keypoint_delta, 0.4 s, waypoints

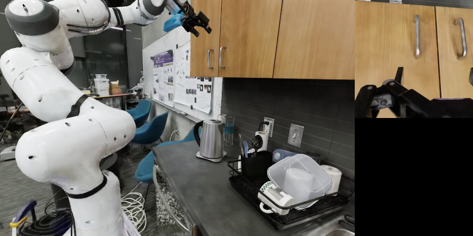R 130 -188 891, 72 57 41, -49 0 87, 89. Camera 519, 0 24 97, 100 1 0

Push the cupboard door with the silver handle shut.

R501497503497501506499501497
